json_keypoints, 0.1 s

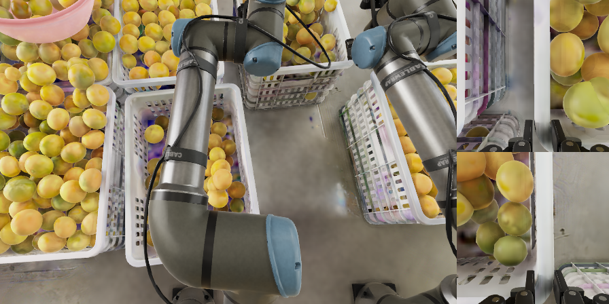R 779 -229 278, 16 1 -99, 9 -100 0, 21. L 747 104 283, 15 1 -99, 10 -100 0, 21. Camera 256 190 958, 29 -1 -96, -2 -100 1
{"right": {"points": [760.7, -230.5, 397.0, 777.4, -208.5, 278.5, 781.3, -249.1, 278.5]}, "left": {"points": [728.6, 102.1, 401.5, 748.6, 83.4, 282.9, 744.6, 124.1, 282.9]}}

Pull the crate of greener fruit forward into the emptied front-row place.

{"right": {"points": [749.3, -233.0, 396.9, 764.2, -211.3, 278.1, 768.1, -251.9, 278.1]}, "left": {"points": [710.9, 96.8, 402.5, 730.3, 78.2, 283.7, 725.9, 118.7, 283.7]}}
